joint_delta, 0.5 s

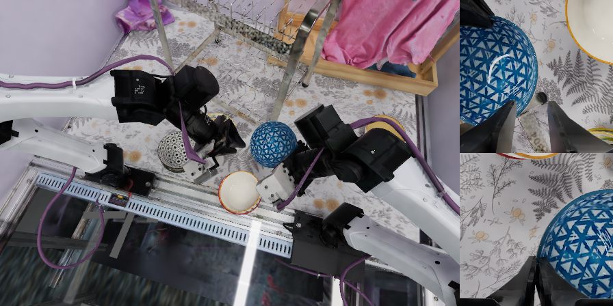R joints 52 50 45 -61 -18 -91, 107 -134 149, 1 49 -87, 54 73 41, 4. L joints -64 68 51 -30 31 82, 105 -16 187, -15 -76 -63, -44 63 -64, 25. Camera -135 -64 705, 39 11 -91, 26 -96 0

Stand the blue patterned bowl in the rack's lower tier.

R516520507488503488496 L498502501492503500501
